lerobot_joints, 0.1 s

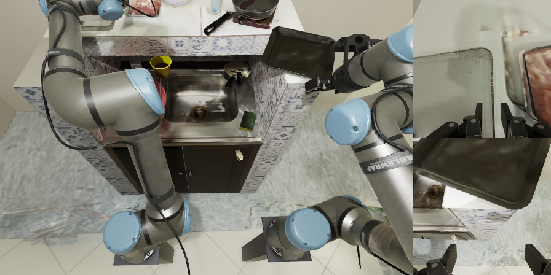R joints -72 -53 -112 -79 84 14, 367 -334 579, 48 2 -88, 3 -100 0, 88. L joints -73 -120 -55 -58 91 21, 845 399 580, 60 18 -78, 0 -98 -22, 27. Camera -116 42 1085, 53 -2 -85, -2 -100 2
{"right_j1.pos": -71.9, "right_j2.pos": -53.2, "right_j3.pos": -111.6, "right_j4.pos": -78.6, "right_j5.pos": 83.7, "right_j6.pos": 14.3, "right_grip.pos": 100, "left_j1.pos": -73.1, "left_j2.pos": -119.8, "left_j3.pos": -55.3, "left_j4.pos": -57.6, "left_j5.pos": 91.1, "left_j6.pos": 20.7, "left_grip.pos": 30}

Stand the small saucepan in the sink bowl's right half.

{"right_j1.pos": -71.9, "right_j2.pos": -53.2, "right_j3.pos": -111.6, "right_j4.pos": -78.6, "right_j5.pos": 83.7, "right_j6.pos": 14.3, "right_grip.pos": 100, "left_j1.pos": -73.3, "left_j2.pos": -119.7, "left_j3.pos": -53.6, "left_j4.pos": -59.4, "left_j5.pos": 91.2, "left_j6.pos": 20.6, "left_grip.pos": 55}
